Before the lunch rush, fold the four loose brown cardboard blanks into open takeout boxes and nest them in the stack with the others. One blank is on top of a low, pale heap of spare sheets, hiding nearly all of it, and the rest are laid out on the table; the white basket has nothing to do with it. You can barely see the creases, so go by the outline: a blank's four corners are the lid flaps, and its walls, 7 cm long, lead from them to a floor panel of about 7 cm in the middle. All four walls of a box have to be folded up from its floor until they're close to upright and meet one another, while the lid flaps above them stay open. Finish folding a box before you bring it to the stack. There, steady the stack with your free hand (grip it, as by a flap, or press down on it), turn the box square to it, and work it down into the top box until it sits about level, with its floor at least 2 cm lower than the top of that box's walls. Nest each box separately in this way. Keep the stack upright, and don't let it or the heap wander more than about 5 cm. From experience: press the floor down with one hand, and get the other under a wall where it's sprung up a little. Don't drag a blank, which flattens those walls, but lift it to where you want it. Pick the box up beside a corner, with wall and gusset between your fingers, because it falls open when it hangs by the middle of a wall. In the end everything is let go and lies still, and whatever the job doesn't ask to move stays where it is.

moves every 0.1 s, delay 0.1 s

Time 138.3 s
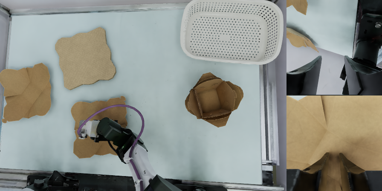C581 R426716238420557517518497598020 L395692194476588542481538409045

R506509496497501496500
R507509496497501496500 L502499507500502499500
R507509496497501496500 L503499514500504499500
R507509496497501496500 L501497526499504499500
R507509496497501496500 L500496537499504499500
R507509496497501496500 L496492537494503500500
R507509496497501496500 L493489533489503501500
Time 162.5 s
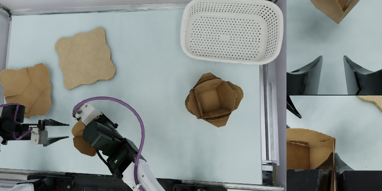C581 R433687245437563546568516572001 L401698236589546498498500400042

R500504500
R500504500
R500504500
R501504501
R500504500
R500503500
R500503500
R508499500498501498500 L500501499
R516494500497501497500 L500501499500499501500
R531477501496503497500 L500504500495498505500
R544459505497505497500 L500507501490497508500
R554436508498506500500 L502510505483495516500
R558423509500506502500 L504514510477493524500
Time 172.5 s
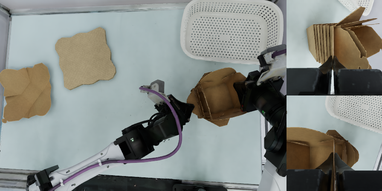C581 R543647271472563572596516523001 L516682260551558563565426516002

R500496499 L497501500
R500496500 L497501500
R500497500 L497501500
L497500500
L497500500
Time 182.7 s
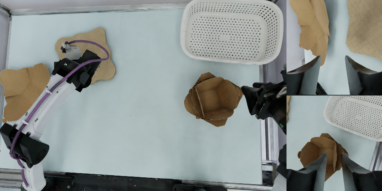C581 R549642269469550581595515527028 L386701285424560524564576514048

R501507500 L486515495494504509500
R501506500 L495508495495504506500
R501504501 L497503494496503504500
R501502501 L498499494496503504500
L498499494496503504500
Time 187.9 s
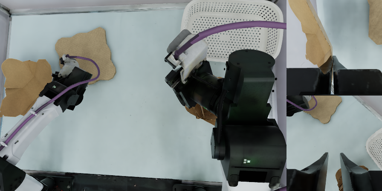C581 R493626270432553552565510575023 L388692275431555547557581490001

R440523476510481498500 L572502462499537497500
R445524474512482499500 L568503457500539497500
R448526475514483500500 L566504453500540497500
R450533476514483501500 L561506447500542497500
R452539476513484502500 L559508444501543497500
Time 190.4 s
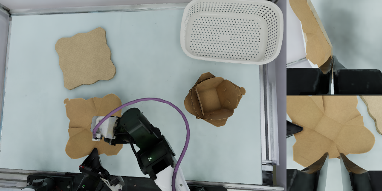C581 R451675240416552516519499598023 L431698219530553579506582443001

hold
R494508503501501499500 L502505500500499499500
R488515505501502498500 L504509500500499497500
R475535505501503496500 L505521498500500496500
R465554504499503493500 L505529497500500494500
R458570503497503492500 L504532497500500494500
R455574503497504493500 L505530497500500494500
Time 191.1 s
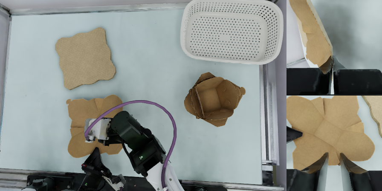C581 R442687239419557515516497599023 L429708218529554579502582443001

R459566504499505497500 L507520498500500494500
R461557504500505500500 L507513499500499494500
R470546504500504502500 L508505499500499494500
R477538505500504502500 L505504499500499495500
R487529506500504502500 L504503498499500496516
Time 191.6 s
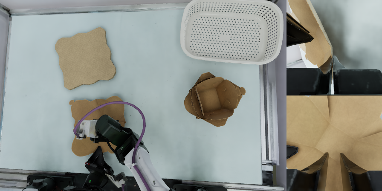C581 R430709237423562513516498599023 L430713218529553580503583444001

R493523505500503501500 L503502498499500496516
R496516504499503501500 L501502496498499497518
R497511502 L499501494499498498506
R499510501 L498499486499498499514
R500510500 L496496480499497500511
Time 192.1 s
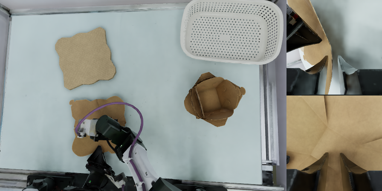C581 R427715238422560515517497598023 L430714217530553579504582443021

R502513499498502499500 L497490474500496500512
R504515498498502499500 L499481472501495499506
R505516497497502499500 L500472473502495499508
R506516497497502498500 L496466475502496501505
R503514498497502499500 L487464485495496505500
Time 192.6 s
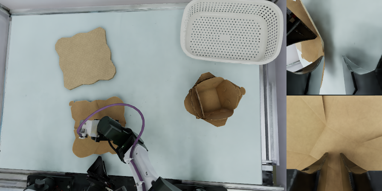C581 R428716238422560516517497598023 L432712205532556576501580440037

R502512499497502499500 L480463493489497508500
R502511500497502499500 L467469502478498511500
R502511500497502498500 L458479506469499515500
R502511499497502498500 L452488508465501518506
R502511499497502498500 L452492505463504520506
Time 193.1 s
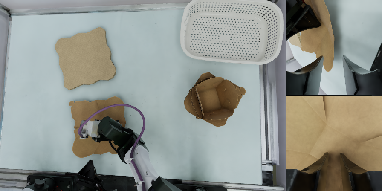C581 R428716237421560516517497598023 L424702205525572565499567426039

R502511499497502498500 L456493501462507519507
R503511499497501498500 L459493498462508518500
R504510498497501497500 L460491497462509516505
R505510498498500496500 L461490496462509515500
R506510497498500496500 L466491499464509509500
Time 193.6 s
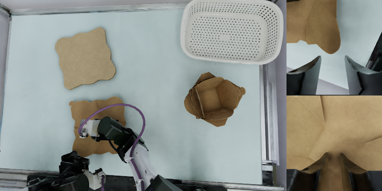C581 R427716238420558517519497598023 L406699212505596528493528404048

R506510497498500496500 L471493501465509504500
R506510497498500496500 L480497505473508491500
R506510497498500496500 L489499510481507480500
R506510497498500496500 L496501512490505470506
R506510497498500496500 L501502514496504465506
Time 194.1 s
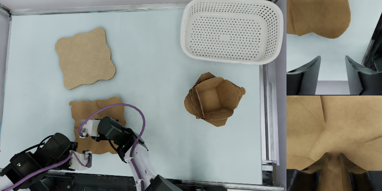C581 R427716238420558517519497598023 L396700217507600501495501400049

R506510497498500496500 L505503515500504462507
R506509497498500496500 L508503516502504460500
R506510497498500496500 L510503520503504458500
R506510497498500496500 L511502522504503455500
R506510497498500496500 L509503525505501454500
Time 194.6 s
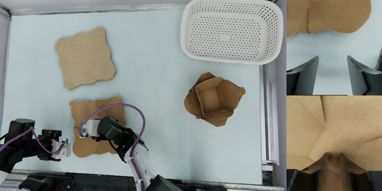C581 R427716238420558517519497598023 L391704226548588501503500400056

R506510497498500496500 L508503527506500452500
R506510497498500496500 L508505526508498458500
R506509497498500496500 L508508525508497463500
R506510497498500496500 L515508520509497472500
R506509497498500496500 L519511514507498479500
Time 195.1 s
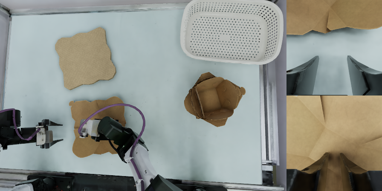C581 R427716238420558517519497598023 L389712234577564505508498400056

R506510497498500496500 L520507507505499484500
R506510497498500496500 L518504503503499487500
R506510497498500496500 L515497502502499489500
R506509497498500496500 L513494500501499491500
R506510497498500496500 L510494499500499493500
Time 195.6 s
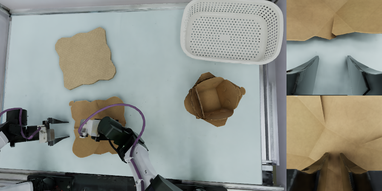C581 R427716238420558517519497598023 L392716236584554508509501400056

R506510497498500496500 L509495498499499494500
R506509497498500496500 L508495498498499495500
R506509497498500496500 L508495497498499495500
R506509497498500496500 L506495497498499496500
R506509497498500496500 L505495497498499496500
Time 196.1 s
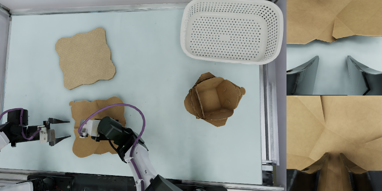C581 R427716238420558517519497598023 L394716236585552509509503400056

R506510497497500496500 L503495498498499497500
R506510497498500496500 L503496499498499497500
R506509497498500496500 L502497498498499498500
R506510497498500496500 L501498498
R506510496498500496500 L500498498
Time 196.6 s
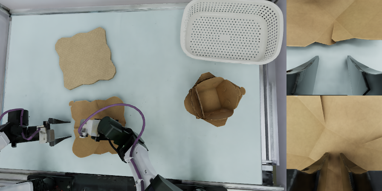C581 R427716238420558517519497598023 L394715236586550509509502400056

R506510496498500496500
R506509496498500496500
R506510496497500496500
R506509496498500496500 L499500502
R506509496498500496500 L499500502
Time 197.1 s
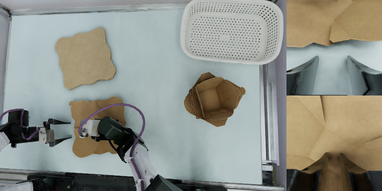C581 R427716238420558517519497598023 L395715235587549508510500400056

R506510497498500496500 L499500502
R506509496497500496500 L499500502
R506509496497500496500 L499500502
R506510496498500496500 L501500503501500499500
R506510497498500496500 L503500504502499498500
R507510497498500496500 L507501504503499494500
R506510496497500496500 L512502503503499491500
R506510497498500496500 L517504502502499489500
R507510497498500496500 L520505501501499488500
R507510497498500496500 L522502502501500490505
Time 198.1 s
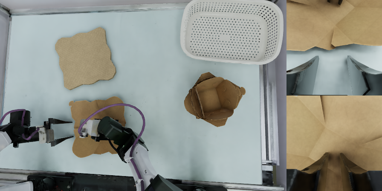C581 R427716238420558517519497598023 L397715236590543510511500401056

R507510497498500496500 L521500503501500491505
R507510497498500496500 L521496505501499492505
R507510497498500496500 L521493507501498493500
R507510497498500496500 L523489508502498493500
R507510497498500496500 L525483510503499494500
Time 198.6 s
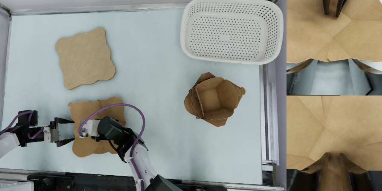C581 R427716238420558517519497598023 L406715235593535509511496401061

R507510497498500496500 L525479511504499494490
R507510497498500496500 L525478511504499494490
R506509496497500496500 L522478508503499494481
R506508496497500495500 L520479507503499495488
R505503495497500495500 L515482506503500496491
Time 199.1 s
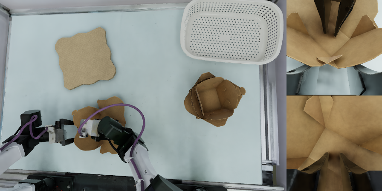C581 R427716238420558517519497598023 L414710236595530509511497401046

R503497495496500494500 L511486505504500497500
R507485495497499495500 L507491504504500498500
R511473495497498497500 L504494502503500498500
R526458499499497502506 L503495502504501499500
R539444504501495506506 L503496503504501499500
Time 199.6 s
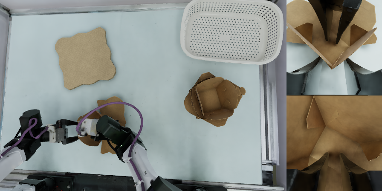C581 R429716237424563514519501598023 L416707237596528510512496401041

R552438512505494515519 L502496503505501499500
R559438516508494521515 L502496503505501499500
R562456513510493524526 L502497502504501500500
R560470509511493525517 L502498501503501500500
R543480507513493525515
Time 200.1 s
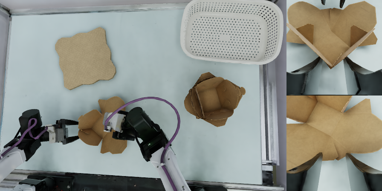C581 R457706241418554517523505597057 L417705237596527510511499401041

R527483508515494524505
R507484506517492523506
R495488504517491521500
R491494503515493518505
R490494503514494517500
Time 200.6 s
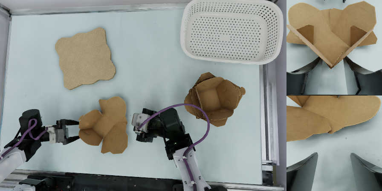C581 R466713240410539518522506597064 L417705237596527510510500401041

R489491506513496516500
R488490507513497515500
R491493503509498511500
R494497499504498508500
R497496498501499505500
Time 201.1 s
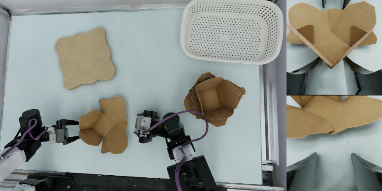C581 R463716241405526519519500598066 L417705237596527510510500401041

R498496497500499503500
R500496497
R500496497
R500496497
R500496497
R500496497
R500496497
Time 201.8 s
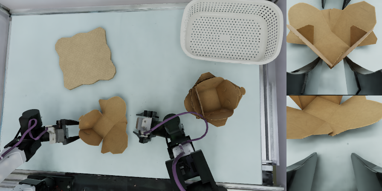C581 R463716241405524519519499598066 L417705237596527510510500401041

R500496498
R500497498
R499497499
R499497499
R499497500
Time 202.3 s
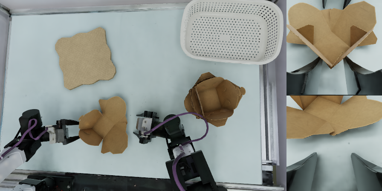C581 R463716241405524519519500598066 L417705237596527510510500401041

R499497500
R499497501
R499498501
R499498502
R499498502
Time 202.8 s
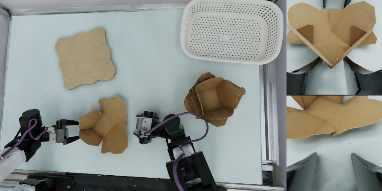C581 R463716240405524518519501598066 L417705237596527510510499401041

R499498502
R499498502
R498497502 L499503500498499504500
R497497502 L498506499496499509500
R492496501502501501500 L499504501497500513500
R488496500 L500500506500501516500
R483496500 L500494512504501514500
R482497503502503500500 L499493514506500510500
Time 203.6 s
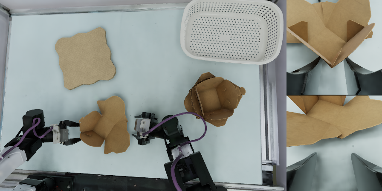C581 R461715239404523516517502599066 L418707235594535506509493401041

R481500504501504498500 L497496511505499507500
R481503506500505497500 L497497510505499505500
R480502507500505495500 L497496510506500504500
R481500509499505493500 L498495511506500504500
R481496510500505492500 L498495512506500504500
